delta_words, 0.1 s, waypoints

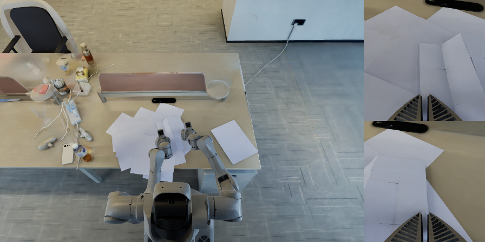R 10 1342 762, -18 74 65, 96 0 26, 7. L -162 1343 704, -18 75 64, 96 0 27, 8. Camera 1385, -1 85 53, 100 1 0

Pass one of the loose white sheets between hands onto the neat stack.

R right 29 ccw 1 close 7 L right 23 up 1 away 2 ccw 1 close 8
